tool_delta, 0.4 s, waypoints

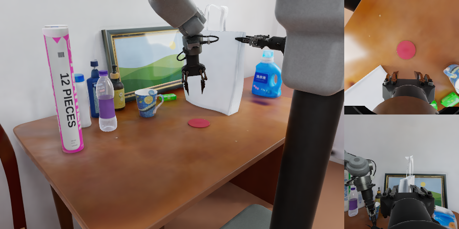R 271 125 1119, -85 -7 52, 52 -2 85, 41. L 94 332 1053, 11 98 18, -99 12 -1, 55. Camera 446, 0 38 93, 100 0 0

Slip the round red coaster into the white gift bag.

R500500500500500500499 L539498557486520490501
